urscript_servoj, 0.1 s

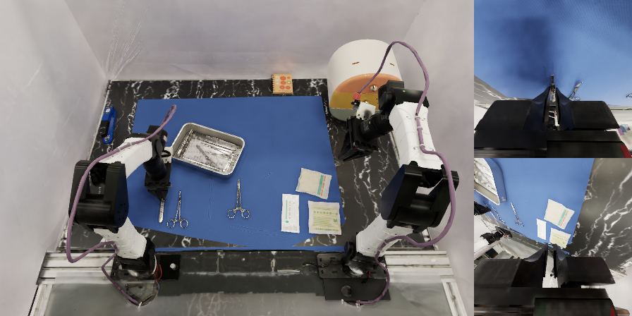R joints -11 94 86 -77 -27 -8, 283 -287 171, 15 42 -89, 1 -91 -42, 13. L joints -6 95 56 -53 0 -6, 225 278 22, -4 1 -100, 0 -100 -1, 9. Camera -174 15 944, 50 2 -86, 0 -100 -2
servoj([-0.1868, 1.6462, 1.5051, -1.3521, -0.4671, -0.1405]) # right
rq_move(220) # right
servoj([-0.0982, 1.6658, 0.9698, -0.9259, 0.0019, -0.1053]) # left
rq_move(230) # left

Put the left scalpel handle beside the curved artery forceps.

rq_move(223) # right
servoj([-0.0914, 1.6603, 0.9625, -0.8986, 0.0087, -0.0985]) # left
rq_move(199) # left
